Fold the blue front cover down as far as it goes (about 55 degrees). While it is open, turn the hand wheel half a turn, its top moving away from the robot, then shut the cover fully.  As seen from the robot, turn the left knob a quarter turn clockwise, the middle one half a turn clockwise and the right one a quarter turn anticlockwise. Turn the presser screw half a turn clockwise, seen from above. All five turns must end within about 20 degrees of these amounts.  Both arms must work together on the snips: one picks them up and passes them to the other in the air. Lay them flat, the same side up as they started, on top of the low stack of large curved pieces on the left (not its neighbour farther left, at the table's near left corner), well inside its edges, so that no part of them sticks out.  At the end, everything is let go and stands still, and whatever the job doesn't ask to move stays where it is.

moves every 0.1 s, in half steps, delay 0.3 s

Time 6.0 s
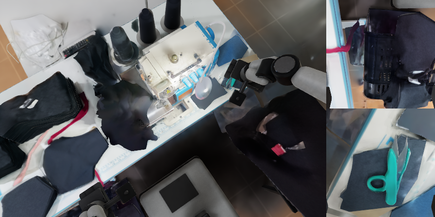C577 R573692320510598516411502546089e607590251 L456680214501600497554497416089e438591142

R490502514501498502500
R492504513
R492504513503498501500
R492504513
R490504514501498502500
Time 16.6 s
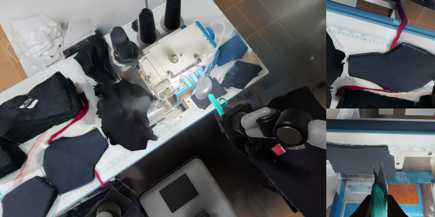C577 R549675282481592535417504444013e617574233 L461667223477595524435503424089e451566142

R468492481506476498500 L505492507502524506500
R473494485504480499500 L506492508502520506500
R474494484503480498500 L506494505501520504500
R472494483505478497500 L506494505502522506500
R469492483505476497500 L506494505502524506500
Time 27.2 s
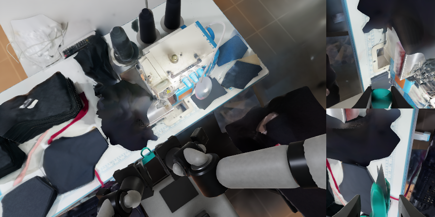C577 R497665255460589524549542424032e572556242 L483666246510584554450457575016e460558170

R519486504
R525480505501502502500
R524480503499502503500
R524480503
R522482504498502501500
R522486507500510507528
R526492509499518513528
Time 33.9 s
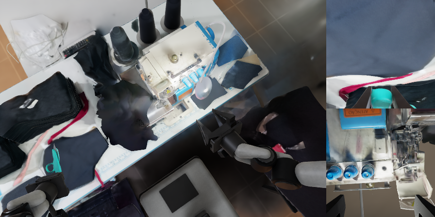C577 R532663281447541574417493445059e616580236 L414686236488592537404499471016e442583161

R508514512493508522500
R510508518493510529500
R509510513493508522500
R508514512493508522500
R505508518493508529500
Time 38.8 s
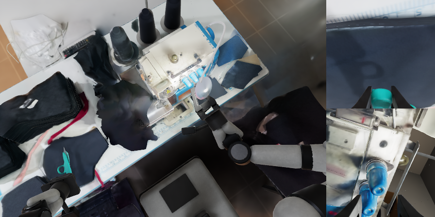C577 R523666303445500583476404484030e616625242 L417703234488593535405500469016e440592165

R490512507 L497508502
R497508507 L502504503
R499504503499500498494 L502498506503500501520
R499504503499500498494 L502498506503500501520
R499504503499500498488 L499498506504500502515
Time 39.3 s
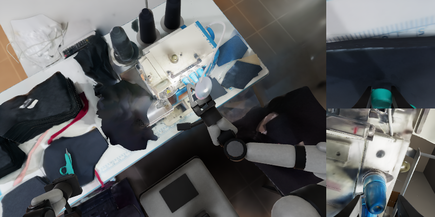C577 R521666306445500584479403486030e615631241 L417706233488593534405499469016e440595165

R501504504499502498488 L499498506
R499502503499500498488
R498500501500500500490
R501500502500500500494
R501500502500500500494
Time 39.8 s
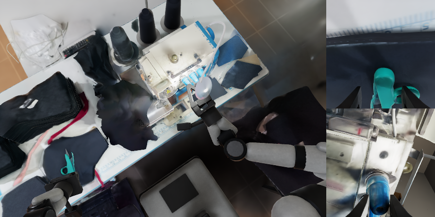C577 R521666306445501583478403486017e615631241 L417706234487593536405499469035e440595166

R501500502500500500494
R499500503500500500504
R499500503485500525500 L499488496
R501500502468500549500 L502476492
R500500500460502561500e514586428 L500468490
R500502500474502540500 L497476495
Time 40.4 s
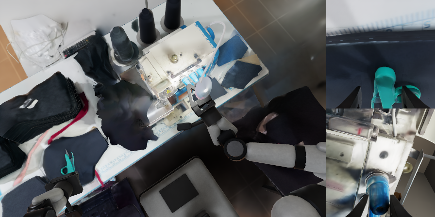C577 R521666306445500583481403488017e616632240 L417706234487592536405499469035e440594165

R498502501480502528500 L498480494
R497500499479500529500e495544457 L505478489
R497500499474500537500e492556445 L504472488
R497502499474500537500 L499468491497498499500
R497502499474498537500 L500468490
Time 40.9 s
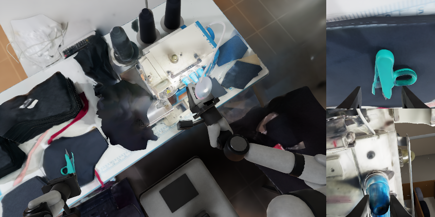C577 R521666306445500584516402510017e617644229 L418700234487592537405499469035e440590162

R496500501480498528500e482544452 L503478491
R496502501483498524500e474550445 L507478495496494498540
R494502499480500528500 L509478499496490498540
R494502499478498532500 L512472504496492498540
R494500499478498532500 L511470505496492498522
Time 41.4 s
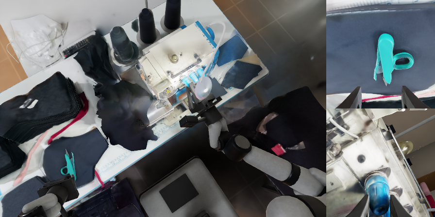C577 R521666306446500584542413527017e614655218 L418694233487592537405499468042e441585160

R494500499479498529500e457544444 L511470505497490499511
R494500499479498529500e447548437 L512470507499490498500
R494502499484498523500 L508478502499494498500
R494500499485498525500 L508478504496492498500
R493500500481498530500e460524467 L512478507496490498500
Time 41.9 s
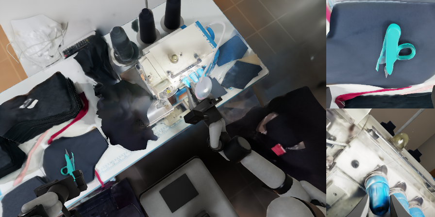C577 R521666306446500584562432539017e608663207 L421688234485593534409500460089e442582158

R493500500478498532500e454526461 L516474513498490497500
R494498499477498533500 L516474513498488497500
R496498501478498532500 L515474511496488498500
R493498500479498534500 L519474514496490498500
R493498500487498521500 L513482508497494499500
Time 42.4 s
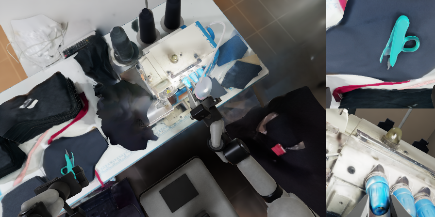C577 R521666306447500584575454548017e599670198 L424683235484594531413501451089e442579157

R496498501496498508500 L514482510499494498500
R496498501 L517482510498490497500
R493498500e489504495 L518476516498488497500
R492498498e489504495 L518474519498488497500
R493498500 L521474520498488497500
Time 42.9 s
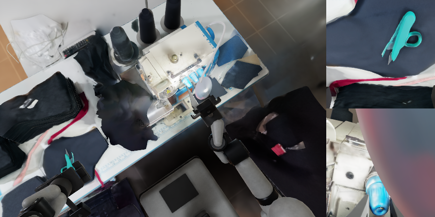C577 R521666307447500585581472551017e594672194 L426678237482595527418501443089e443577158

R496496501 L518478516499492498500
R496496501 L517478518499492498500
R493498500 L517476518499488498500
R493498500 L517474522499486498500
R496496501 L519474521499488498500
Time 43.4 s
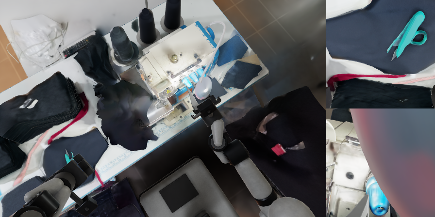C577 R521666307447500584581473552017e593672193 L430673240481596523424501435089e444575159

R496496501 L519474521499488498500
R493498500 L517478518499490498500
R493498500 L516478520499490498500
R496496501 L518478519499488498500
R496496501 L519476521501488497500
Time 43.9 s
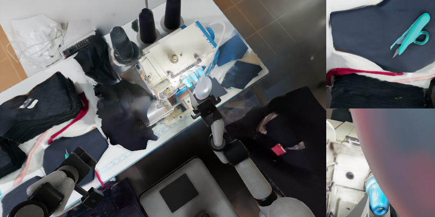C577 R521666307446500584581473552017e593672193 L434668244480596518433500426089e445573160

R493498500 L520476523501488497500
R493498500 L519478521499488498500
R496498501 L520480518499490498500
R496496501 L521480520499490498500
R493498500 L519482521499488498500
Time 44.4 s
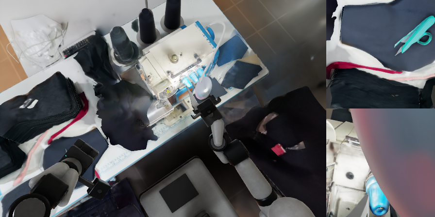C577 R521666307446500584581473552017e593672193 L437663247480597515442500419089e446572162

R493498500 L521480524501488497500
R496496501 L521480524499488496500
R496496501 L520480523499488496500
R494498499 L519482521499490498500
R493498500 L515484521500490500500
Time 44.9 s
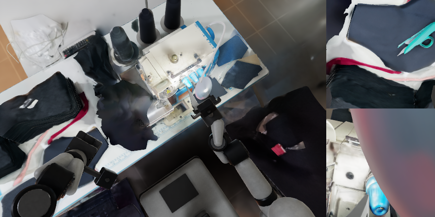C577 R521666307446500584581473552017e593672193 L442660252481597511451500413089e446571165

R493496500 L517484525501488497500
R496496501 L518484526501488497500
R496496501 L518484526501488497500
R496496501 L520486525499488498500
R493496500 L519484524499488498500
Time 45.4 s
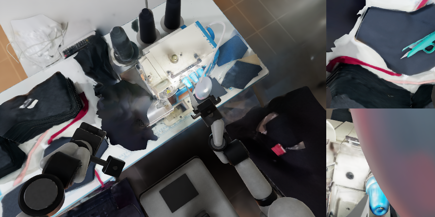C577 R521666307446500584581473552017e593672193 L446656256482598508460501408089e447571169

R493498500 L519486524501488497500
R494498499 L518488526501488497500
R496496501 L518490526501488497500
R496496501 L521490527501488497500
R493498500 L522490526501488497500
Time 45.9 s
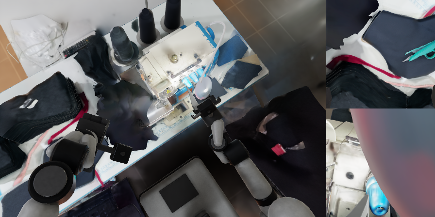C577 R521666307446500584581473552017e593672193 L450653261483598506471501404089e448571174

R493498500 L521490527501488497500
R496496501 L515494519501492497500
R496496501 L515496519501492497500
R493498500 L516496520499490496500
R493498500 L520492525499488496500
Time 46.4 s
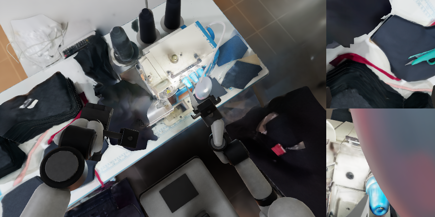C577 R521666307446500584581473552017e593672193 L455650267484599505481502402089e450572179

R496496501 L522492526501488497500
R496496501 L522494526501488497500
R493498500 L524496525499490496500
R493498500 L518496519499492496500
R494496499 L515496519499492498500
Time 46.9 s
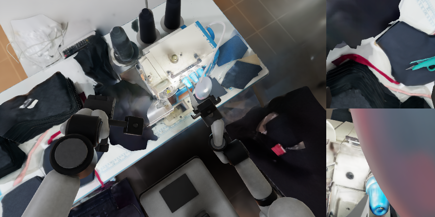C577 R521666307446500584581473552017e593672193 L458649272486599503491502400089e452573184

R496496501 L517496522499488498500
R494496502 L524492527499488496500
R493498500 L525494526501490494500
R493498500 L521494524499488496500
R496496501 L521496524499488496500
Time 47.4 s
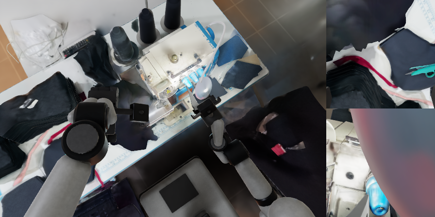C577 R521666307446500584581473552017e593672193 L462647277487599501500501400089e455574189

R496496501 L519496521501492497500
R494496499 L520496518501492497500
R493498500 L519496521501488497500
R494496502 L522492526499488496500
R496496501 L525494526499490496500
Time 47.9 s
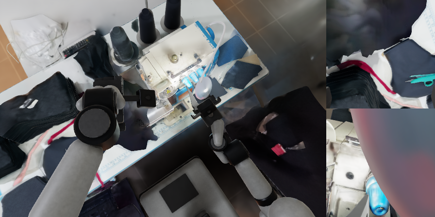C577 R521666307446500584581473552017e593672193 L466646282489599501509502400089e458575195

R496496501 L524496525499488496500
R493496500 L523496523499488496500
R493498500 L520496518501492497500
R496496501 L520496518501492497500e525494519
R496496501 L519496521501490497500e532496522
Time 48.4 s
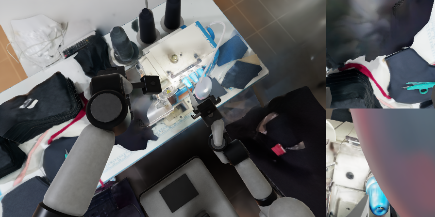C577 R521666307446500584581473552017e593672193 L470644288492600500520501402089e462576200

R493496500 L521492527502488499500
R493498500 L525492529502488499500
R496496501 L528492530502488496500
R496496501 L524494525501488497500
R496496501 L516498516499494498500
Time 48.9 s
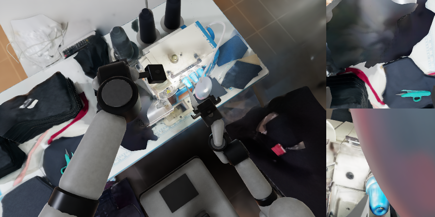C577 R521666307446500584581473552017e593672193 L474644292494600498529500404089e468577205

R493496500 L516502513499494498500
R493498500 L517502515501492497500
R496498501 L520502518502490499500
R496496501 L518502516501490497500e535496515
R493498500 L517502515501492497500e536496514
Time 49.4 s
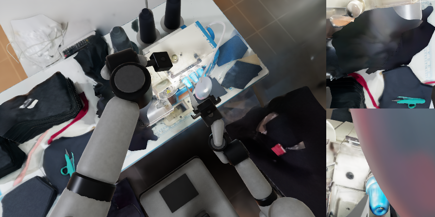C577 R521666307446500584581473552017e593672193 L478642297496600498537500407089e474577210

R493496500 L515498514502494499500
R496496501 L516496516503496501500
R496496501 L515498514503494501500
R496496501 L512498514503494501500
R493498500 L508498512
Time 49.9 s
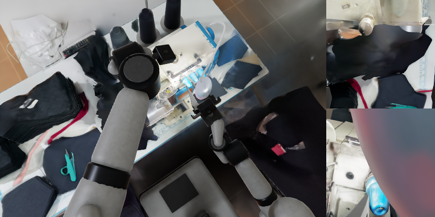C577 R521666307446500584581473552017e593672193 L482643300499600498545498410089e481578213

R493498500 L508500509502496499500
R496496501 L507502507
R496496501 L508502509502494499500
R493496500 L511502509e528500510
R493498500 L511504509502496499500e530500509
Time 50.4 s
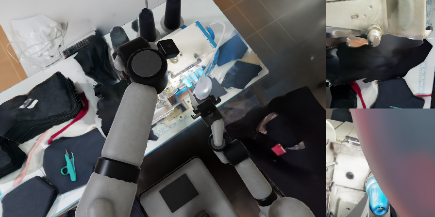C577 R521666307446500584581473552017e593672193 L484643302498600499548500412089e485578215

R496498501 L510502510502496499500
R496496501 L512498514
R493498500 L513500513502498499500
R493498500 L513502508
R496496501 L513504505500498500500
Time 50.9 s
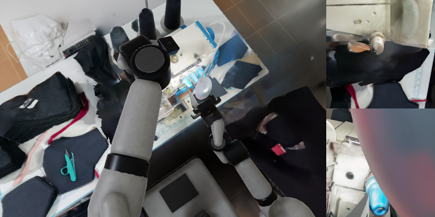C577 R521666307446500584581473552017e593672193 L485643304500600499554499416089e490579216

R496496501 L508502504
R493496500 L506500501
R493498500
R496496501
R496496501
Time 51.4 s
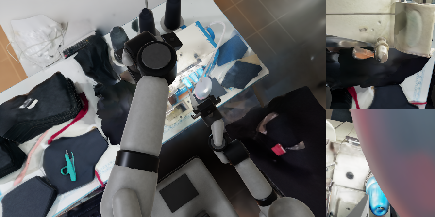C577 R521666307446500584581473552017e593672193 L487643305499600500555500416089e494579218

R496498501
R494496499
R493496500
R493496500
R496498501
R496496501
R496496501
R493496500
R496496501498498501514 L505510504500496500494
R499496503498498501508 L511518509500490500494
R504496495500498500506 L520524511499488498488
R509498484 L530528511499490498488
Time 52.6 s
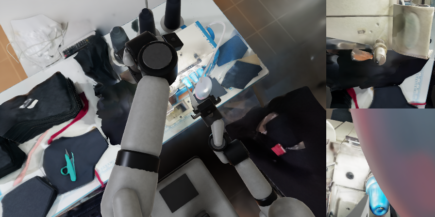C577 R521666307446500584581473552019e593672193 L487643305500600500555500417088e494580218

R510498479 L532530507498492497488
R518504488 L521528503498496497488
R525504497 L512522499499500498488
R527502504 L506516498500500500488
R523502501 L504516502500500500488e488514501
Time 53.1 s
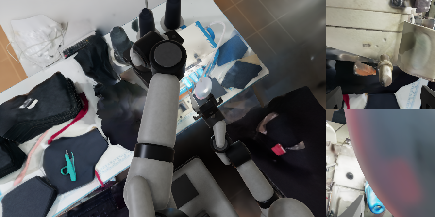C577 R523665305446500584581473552026e594672192 L489648308499600500563500422067e499584221

R521504505 L502512503500500500488e485514503
R516506506e519492506 L507510500501502497488
R515506507e520492508 L501508497499500498490
R516504509 L497504502501500502494
R516502509 L501502502
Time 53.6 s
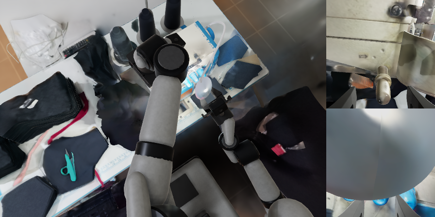C577 R529665307446499584581473552026e595671190 L491652308500600499563500422042e498587222

R512504507 L507506500
R511504505
R507502503 L501502502
R502502506 Le491508501
R497504507e514494517 Le491508501
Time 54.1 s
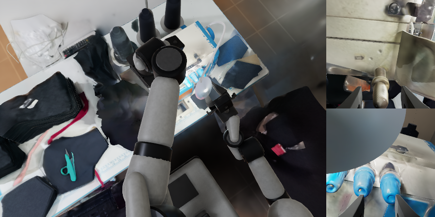C577 R533666309446500584581473552026e598670191 L490654308500600499563499422034e497587222

R498500508e515494519
R498496508
R502498511
R503498512
R502498511
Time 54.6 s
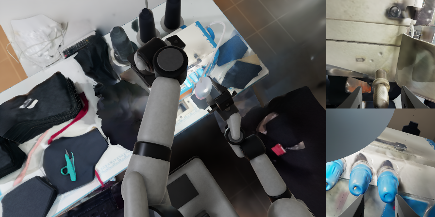C577 R533666311444501583580474554026e599670193 L491654308500600500563500422034e497588222

R501496509
R497498507 L501498502499500498494
R496498508e510494518 L500500500499500498494
R494498509e511494519 L502502499499500498488
R494498509 L503500501500502500488
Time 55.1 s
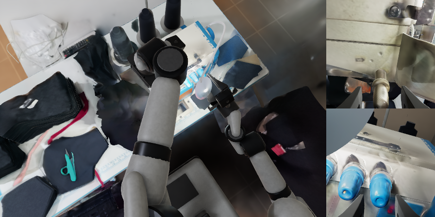C577 R534666313445500584580473553026e599670195 L490654308500600500563500423033e497588222

R495498506 L499496503501500502488
R497500502 L499498503501500502490
L501500502500500500491
R500502500498502501494 L501498502500500500495
R500502500498502501494 L503498501500500500495
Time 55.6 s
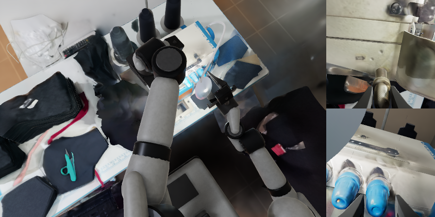C577 R533666315445500583580473553026e600669198 L490654308500600499564499423015e497588222

R500500500498500501488 L501500502500502500495
R501498502500502500488 L500500500500500500504
R500500500500500500490
R503498501500502500494
R501500502500500500494
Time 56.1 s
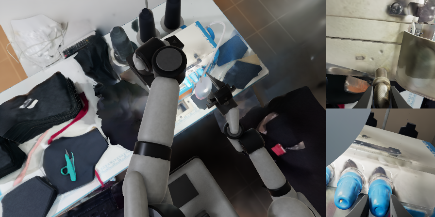C577 R533666315445500583580474553018e600669198 L490654308500600499564499423015e497588222

R501500502500500500494 L500500500500540500500
R500500500500500500504 L500500500500580500500
R500500500526500463500 L498496501502598499500e410502474
R500500500550500425500 L498496501501598497500e426510480
R501500502560500408500 L500498500501598497500
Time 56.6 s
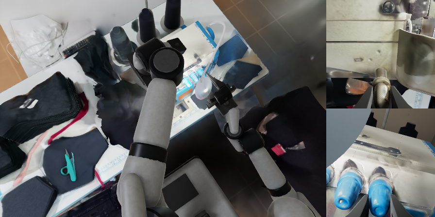C577 R533666315445500584581474553018e601669199 L490654308499600498548499412015e494588221

R500500500559498406500 L499500498501596497500
R501500502559500406500 L499500498501556497500
R501500502559500406500e540460538 L501500497500514500500
R504500502560500408500e534460535 Le516488501
R504500502560500408500 Le519488504
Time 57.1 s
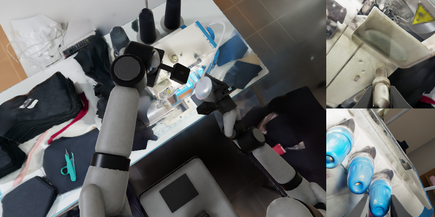C577 R532666315445501583541413528018e611661207 L490654308500600500467500406015e481589218

R504498502537500444500
R505496504512502482500
R505498504
R507498503
R507498503
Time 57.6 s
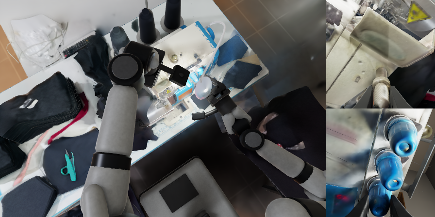C577 R532667315444501583478403487018e619652216 L490654308499600500465500406015e483588218

R507498503
R505498504
R505498504
R505498504
R507498503
R505498504
R505498504
R507498503
R505498504500502500514 L500500500500500500514
R505498504500502500507 L500500500500500500512
L500500500498500501509
R498506497
R498504497
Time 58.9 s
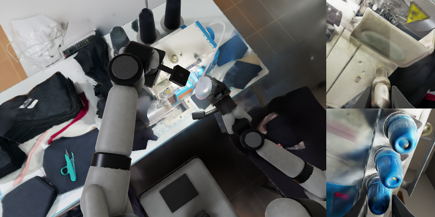C577 R533667315445501584478403486023e619652216 L490654308499600500464500407022e483588218

hold
R504502488500500500504
R511500480
R513504479
R500508483 L498500501500484500500
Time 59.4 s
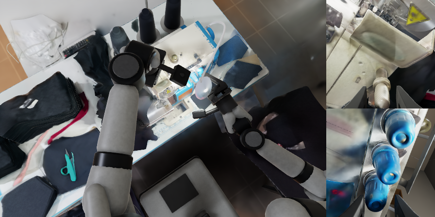C577 R533666315445500584478403486026e619652216 L491654308499600500464499407026e484588218

R490506482 L500500500502470499500
R487500485e495510486 L500498500502464499500
R487504485e494512485 L498492504503468501500e513486498
R490508485 L493496505501470502500e517488500
R490508485 L495498503501474502500
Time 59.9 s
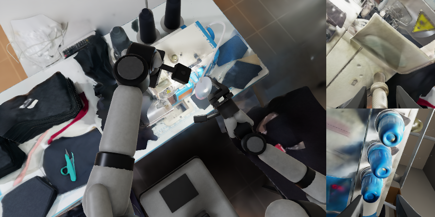C577 R534665312446499584478404485028e620652212 L491655307500600499476498403026e484587218

R495504489 L505498504502480499500
R495506496 L502496503502476499500
R493506500 L502498503503472501500
R491506504 L502498503503472501500
R492498510 L502498503501474502500
